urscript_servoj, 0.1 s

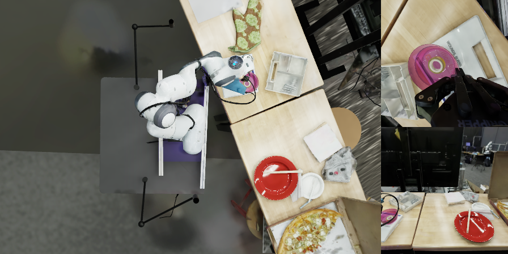R joints -5 -44 65 -158 36 133 -41, 252 284 72, 21 -10 -97, -91 34 -23, 3. Camera -68 25 1988, 3 -1 -100, 100 1 3
servoj([-0.0853, -0.7628, 1.1416, -2.7522, 0.6208, 2.3233, -0.7226])
rq_move(245)

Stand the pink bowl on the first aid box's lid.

servoj([-0.0825, -0.7723, 1.1420, -2.7499, 0.6150, 2.3127, -0.7190])
rq_move(158)
